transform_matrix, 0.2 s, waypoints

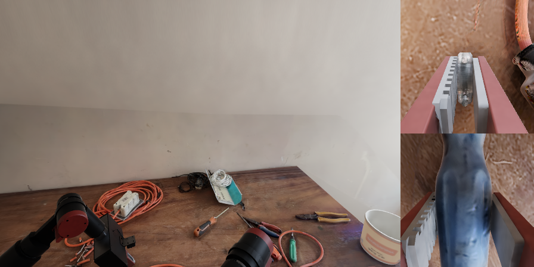R 294 2 37, 7 17 -98, 93 -37 0, 29. L 500 230 28, 16 -30 -94, -89 -46 0, 9. Base. Camera 93 1 632, 93 1 -38, 1 -100 0
right matrix: 0.366 0.928 0.066 0.294 0.912 -0.372 0.173 0.002 0.185 -0.003 -0.983 0.037; gripper: 0.029
left matrix: 0.434 -0.886 0.163 0.500 -0.833 -0.464 -0.303 0.230 0.344 -0.005 -0.939 0.028; gripper: 0.009
base: 0.000 0.000 0.000

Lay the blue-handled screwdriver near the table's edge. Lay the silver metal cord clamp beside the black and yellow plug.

right matrix: 0.336 0.940 0.061 0.293 0.923 -0.342 0.175 0.002 0.186 -0.002 -0.983 0.025; gripper: 0.000
left matrix: 0.430 -0.887 0.168 0.501 -0.833 -0.462 -0.305 0.229 0.348 -0.008 -0.937 0.021; gripper: 0.000
